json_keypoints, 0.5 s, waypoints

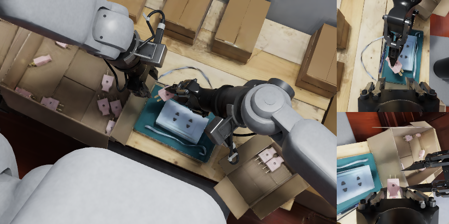R 343 42 141, 4 67 -74, 29 70 65, 26. L 337 86 150, -1 -28 -96, -99 -10 4, 43. Camera 95 -55 1256, 18 8 -98, 39 -92 0
{"right": {"points": [338.9, -38.3, 229.9, 336.4, 25.6, 125.8, 349.8, 58.3, 155.8]}, "left": {"points": [338.7, 119.6, 265.3, 305.8, 83.0, 151.4, 368.6, 89.6, 148.7]}}

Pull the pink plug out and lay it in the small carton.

{"right": {"points": [321.5, -59.4, 222.3, 332.4, 17.2, 129.9, 321.9, 29.8, 141.3]}, "left": {"points": [321.0, 117.4, 226.0, 284.6, 62.5, 120.6, 348.7, 64.3, 117.1]}}
